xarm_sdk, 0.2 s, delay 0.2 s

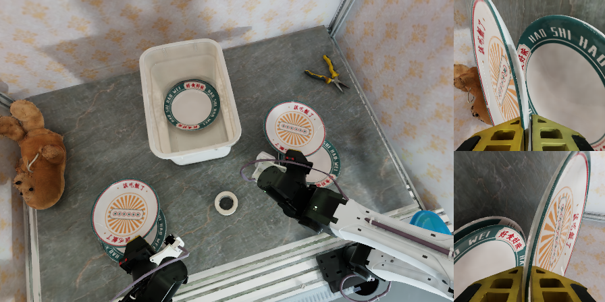R 310 -215 106, 74 -38 -55, 48 -28 83, 5. L 213 232 93, 78 21 -58, -56 -15 -81, 4. Camera 177 13 753, 29 -9 -95, -29 -96 0
right.set_servo_cartesian([309.7, -215.5, 105.8, 123.7, -1.5, 62.0])
right.set_gripper_position(43)
left.set_servo_cartesian([213.4, 232.2, 93.2, -125.7, 0.0, -74.9])
left.set_gripper_position(39)

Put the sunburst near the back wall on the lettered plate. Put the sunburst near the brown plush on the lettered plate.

right.set_servo_cartesian([224.8, -242.3, 97.9, 122.8, 6.8, 56.3])
right.set_gripper_position(0)
left.set_servo_cartesian([179.6, 256.1, 81.9, -123.8, 7.5, -67.5])
left.set_gripper_position(0)
